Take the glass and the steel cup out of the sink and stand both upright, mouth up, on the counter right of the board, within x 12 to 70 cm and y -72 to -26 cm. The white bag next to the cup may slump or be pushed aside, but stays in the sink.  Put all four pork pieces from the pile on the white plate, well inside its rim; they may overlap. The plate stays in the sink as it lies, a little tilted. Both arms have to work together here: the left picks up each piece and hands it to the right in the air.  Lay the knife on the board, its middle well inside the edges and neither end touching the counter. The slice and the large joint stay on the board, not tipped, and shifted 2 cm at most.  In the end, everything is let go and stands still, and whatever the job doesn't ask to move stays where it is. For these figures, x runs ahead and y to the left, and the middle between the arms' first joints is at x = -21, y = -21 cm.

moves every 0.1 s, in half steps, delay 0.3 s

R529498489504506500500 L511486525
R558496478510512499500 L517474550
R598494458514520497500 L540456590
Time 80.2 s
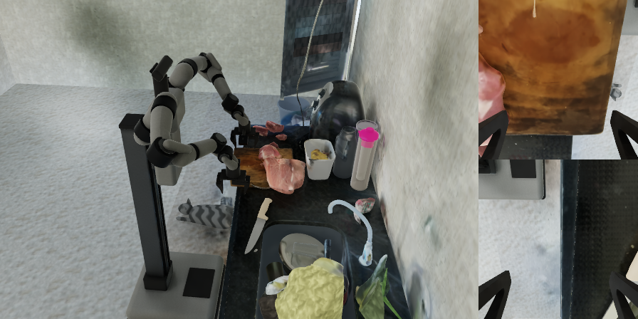C534 R495778592500600501600500492089e437692540 L508779679505600501401505509089e457692739

R610498456520522498500 L549448607
R609498461520520498500 L568452616496498502500
R591500470518518500500e537524510 L576460609490498505500
R559504488512512501500e531516511 L583470604488498505500
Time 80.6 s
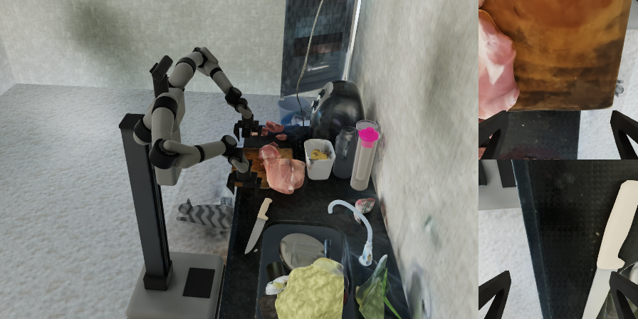C534 R511776585504600508598498481089e440694540 L513773690505600501401505510089e451686741

R542498494508506499500 L580480594487500507500
R522494502 L568490575487500507500
R510496503 L558496550487502507500
L537500524490504505500
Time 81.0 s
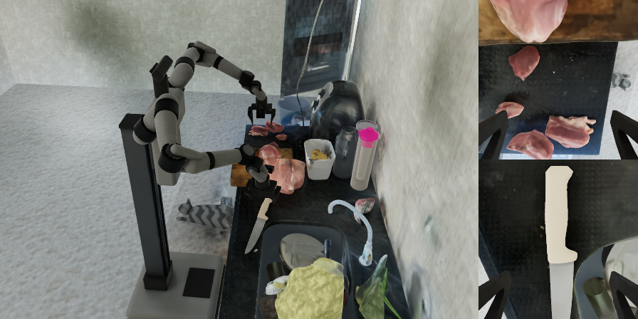C534 R526777578506598517595500469089e445698541 L531763714504600495401505509089e448681742

L526504513494502505500e525514491
L508506499496504504500
L503504492
L501498488
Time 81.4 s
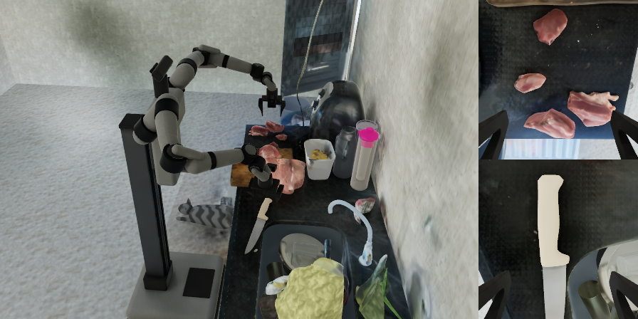C534 R529776578507598519595499470089e446699542 L542760727502599489400503508089e453686741

L501500488
L499500490
L499500490
L499500492
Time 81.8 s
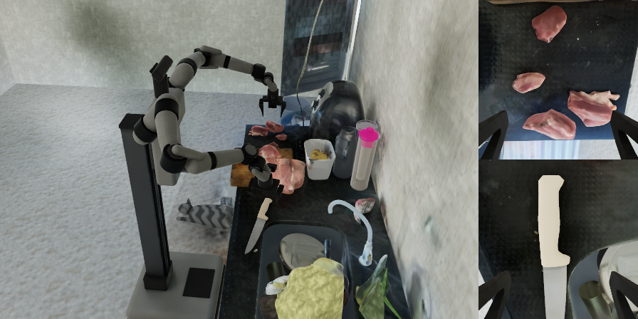C534 R529776578506598519595500469089e446699542 L543762727500599488400501508089e455686741

L501500492
L502500496
hold
hold
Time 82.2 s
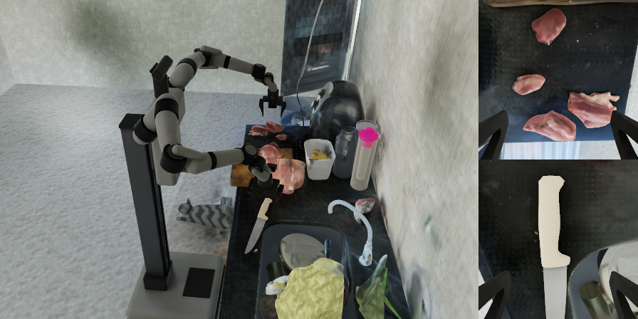C534 R529776578506598519595500470089e446699542 L543761727500599487400501509089e455686741

hold
R492522505508498497473
R487544509518498496473
R483562508518500496486
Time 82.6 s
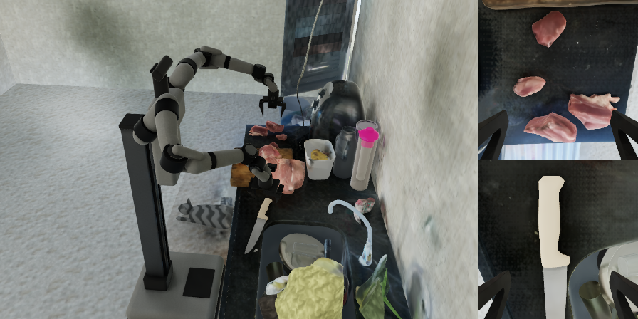C534 R529776578506598519595500470089e446699541 L543762726500599487400501510089e455687741

R483570506516500496500
R495562509508500497500
R501558508
R505546512
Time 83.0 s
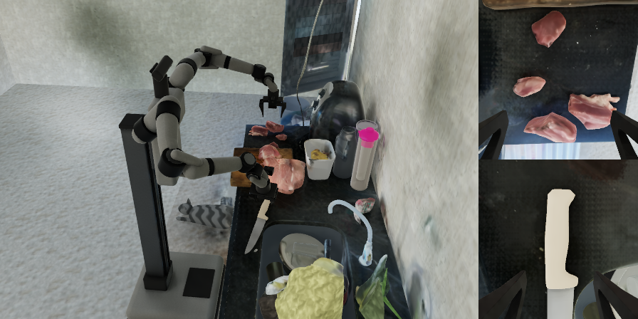C534 R527784583508595530596501473061e445703541 L543762726500599487400501510089e455687741

R504536518
R503520506
R500510498
R500504496
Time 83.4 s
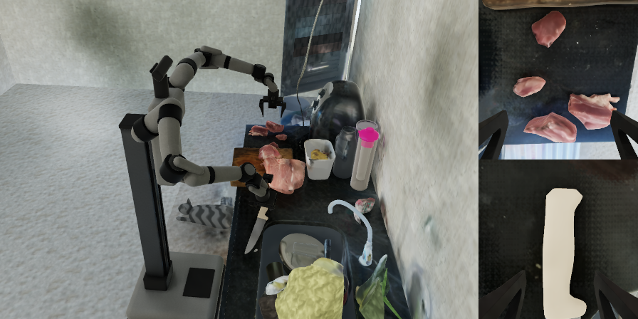C534 R527793584509594533596501472061e446709541 L543762726500599487400501510089e455687741

R500504496
R500504496
R500504496
R498504496
R498504498
hold
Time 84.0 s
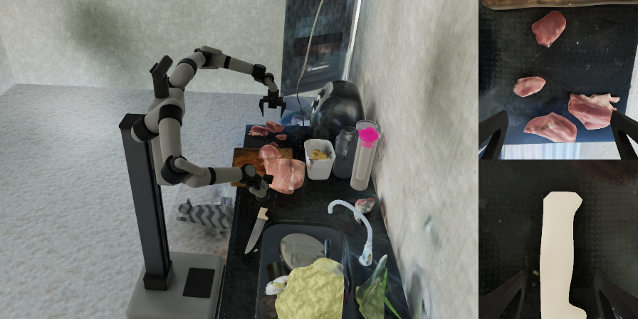C534 R528795585509594533596500472061e446711542 L543762726500599487400501510089e455687741

hold
hold
R500500500500500500460
R500500500500500500460
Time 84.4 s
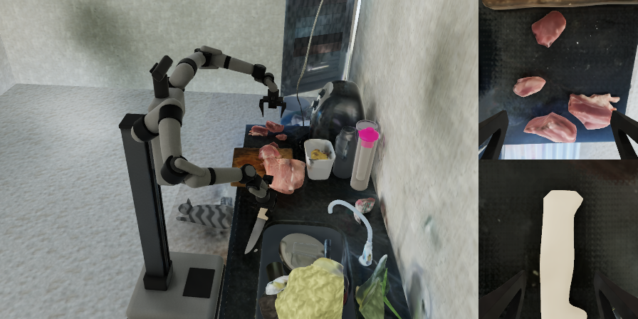C534 R528795585509594532596500472061e446711542 L543762726500599487400501510089e455687741

R500500500500500500460
R500500500500500500473
R500500500500500500475
R500500500500500500475
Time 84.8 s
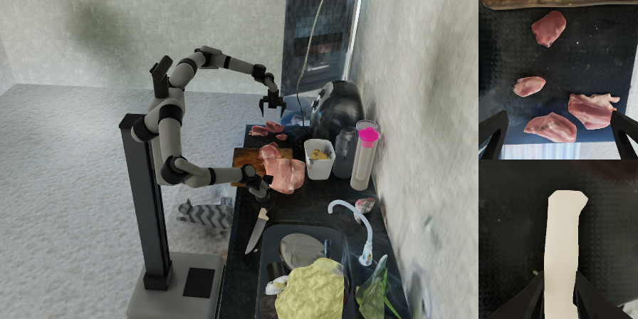C534 R528795585510594532596500472027e446711542 L543762726500599487400501510089e455687741

R500500500500500500475
R500470500
R500442500
R480412520500498500490
R468388538500492498490
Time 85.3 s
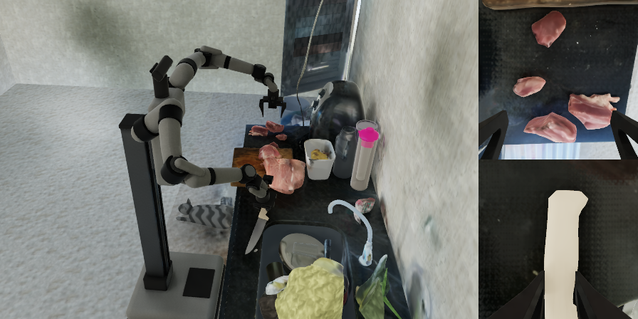C534 R528795585510594532596500472026e446711542 L543762726500599487400501510089e455687741

R443416566500484496490
R418460581500480498490
R414484601500480500490
R427486608500480500490
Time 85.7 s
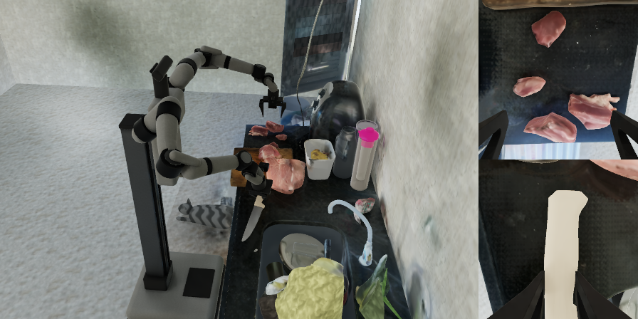C534 R523782589508594533597501474026e443703540 L543762726500599487400501510089e455687741

R458484621500488498490
R480482639502492496490
R497484649504494496490e599550562
R504486652504494498490e605552582
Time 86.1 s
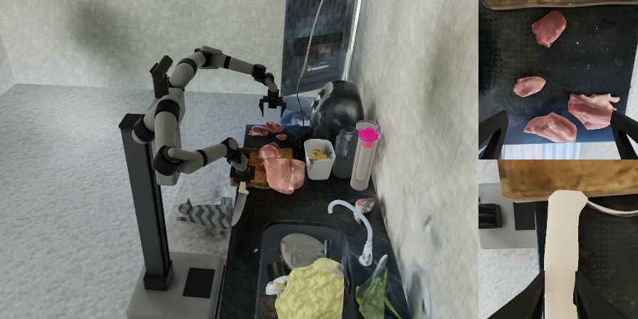C534 R505779610502594533599502487026e444701541 L543762726500599487400501510089e455687741

R519486645
R519488643
R512488650
R510490650
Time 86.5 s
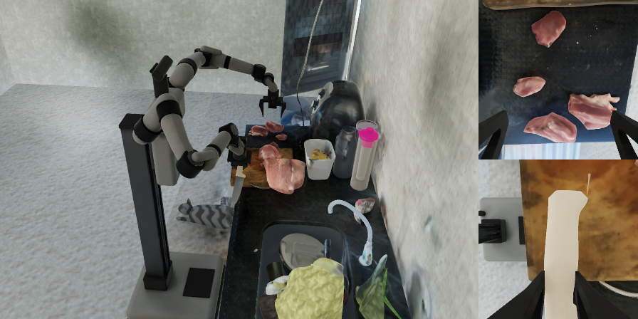C534 R503778637502594533599502490026e461713554 L543762726500599487400501510089e455687741

R508492636
R507492624
R507504588e524502580
R504514562e516494555
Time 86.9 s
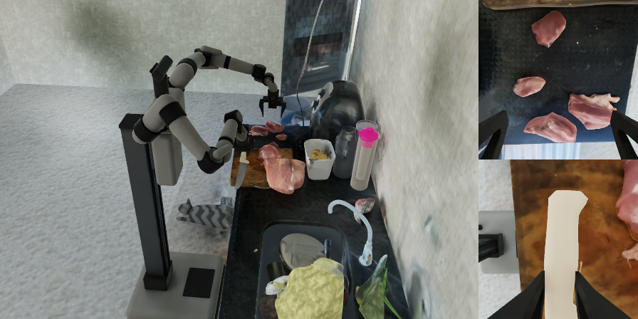C534 R506778661503595532600500490026e474723573 L543762726500599487400501510089e455687741

R499528532
R506532517
R501532512
R501532508
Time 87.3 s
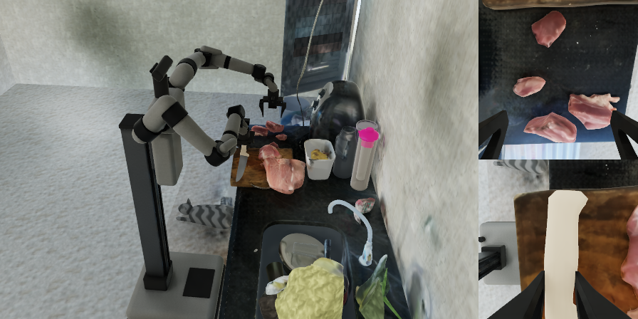C534 R507781680502594533599502490026e479727590 L543762726500599487400501510089e455687741

R503516506
R503502506e504490502
R501496506e504488502
R498498504
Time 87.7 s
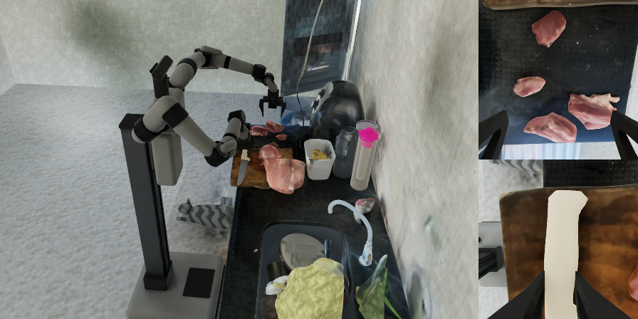C534 R508787680503594533600501490026e479728592 L543762726500599487400501510089e455687741

hold
hold
hold
hold
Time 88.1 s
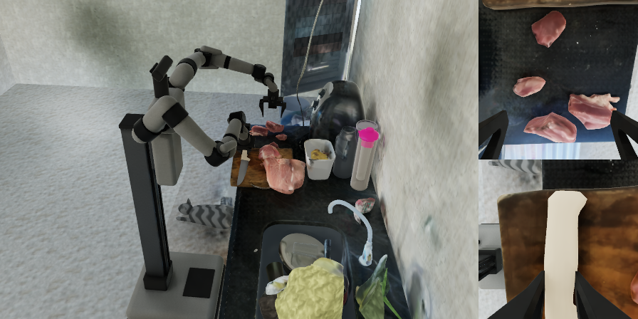C534 R508788681503594534599500490026e479728592 L543762726500599487400501510089e455687741

hold
hold
R498498502500500500533
R498498502500500500533
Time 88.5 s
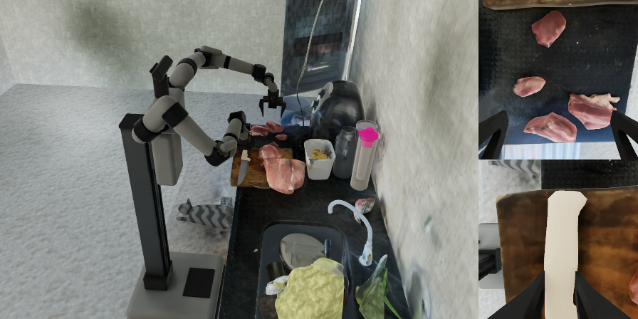C534 R508788681503594534599500490026e479728592 L543762726500599487400501510089e455687741

R500498500500500500528
R502500498500502500508
hold
hold
hold
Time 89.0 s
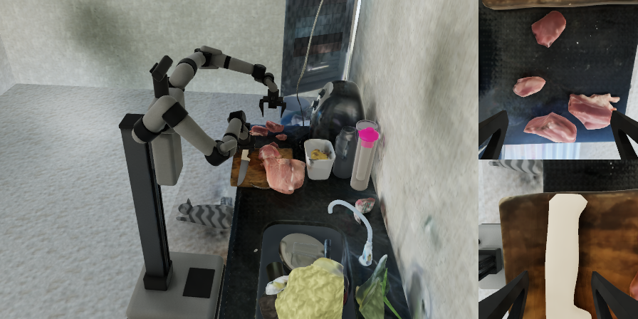C534 R508788682503594534600500490056e479727592 L543762726500599487400501510089e455687741

R500468498
R500436498
R508412461502508498500
R516412418504516496500
R521450369501526494500e469496391
R521480349499530494500e451500378
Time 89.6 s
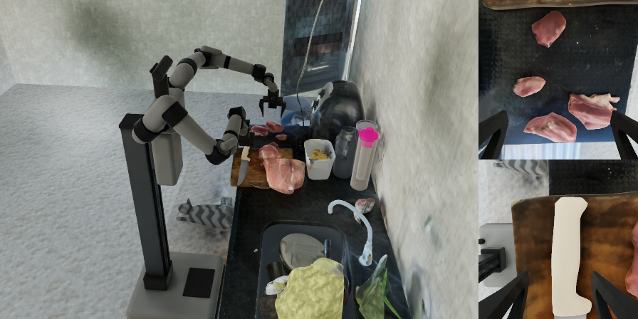C534 R507780681502594535599502490056e479726590 L543762726500599487400501510089e455687741

R518490343500530496500
R516488346502532498500
R516496346502532498500
R516504346502530498500e410436389
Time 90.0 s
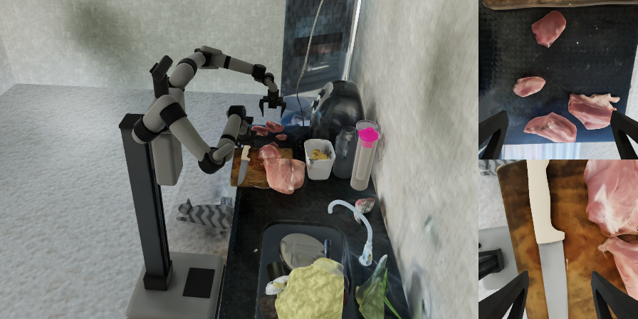C534 R511767658512592537597497474056e473724571 L543762726500599487400501510089e455687741

R521508349506536495500e403424399
R532504342503544492500
R536508347503550490500
R525530353506552495500
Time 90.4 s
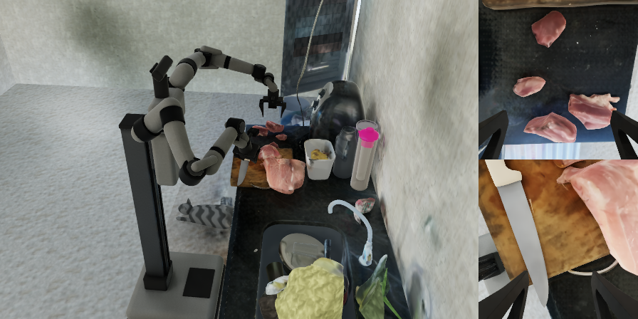C534 R514766629521590537589498454056e457719550 L543762726500599487400501510089e455687741

R527536356508554495500e430444467
R533536356507554493500e446442480
R536534345503554494500
R541526351505554489500
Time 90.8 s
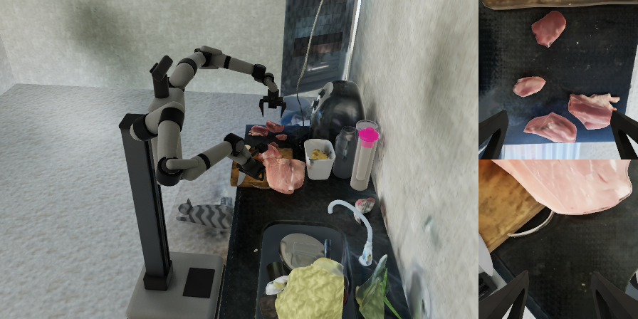C534 R521766603538587532571495430056e442710538 L543762726500599487400501510089e455687741

R537536355507554491500
R535542356507554493500
R543558371506544495500
R547576389504530496500
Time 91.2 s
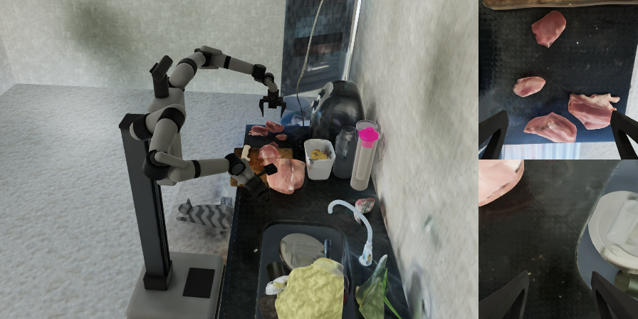C534 R530772572555582519536497407056e433702535 L543762726500599487400501510089e455687741

R545592433504514498500e534572515
R541596466e538572522
R531570487
R524544498
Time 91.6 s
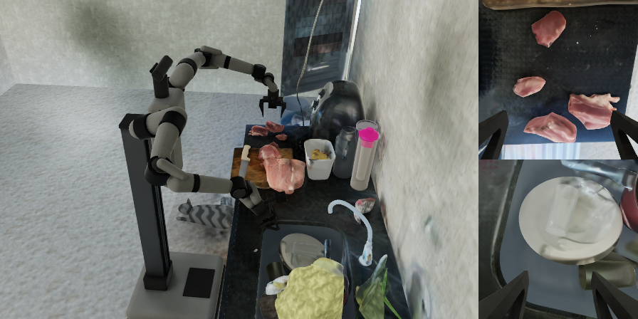C534 R538784545561579504508498400056e434709536 L543762726500599487400501510089e455687741

R514518499
R508506497
R504498500
hold
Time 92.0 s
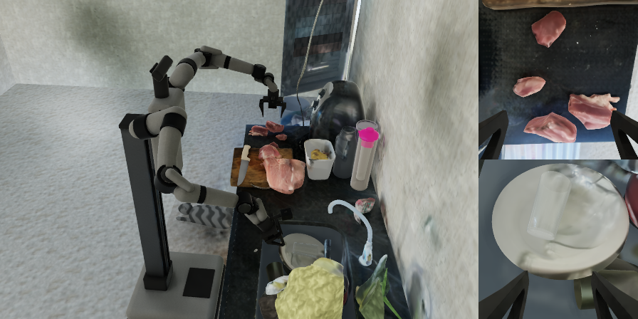C534 R543797541560580505508500400056e440719539 L543762726500599487400501510089e455687741

R504498498
R504498498
hold
hold
hold
